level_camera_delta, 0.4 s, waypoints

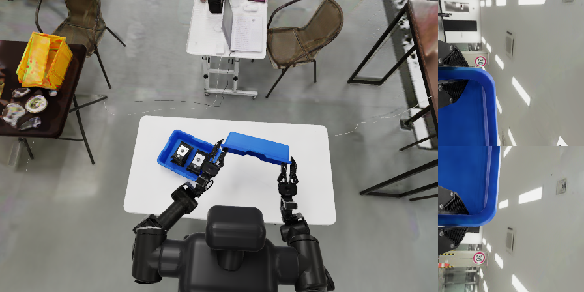R 322 1114 386, 4 -42 90, 99 -9 -9, 16. L 32 1109 464, 46 -43 78, 88 10 -47, 16. Camera 1507, 1 93 37, 100 -1 0

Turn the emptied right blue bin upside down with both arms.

R500499500501500500532 L500500498500500499484
